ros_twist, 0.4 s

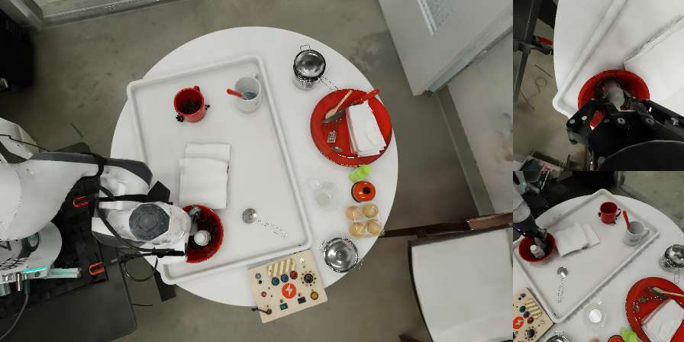R 423 -106 61, 1 0 -100, 86 51 1, 34. Camera 595 -213 1032, 7 20 -98, 94 -35 0

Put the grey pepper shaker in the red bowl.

twist: {linear: {x: 0.000, y: 0.000, z: -0.001}, angular: {x: 0.00, y: 0.00, z: 0.00}}
gripper: {position: 0.000}
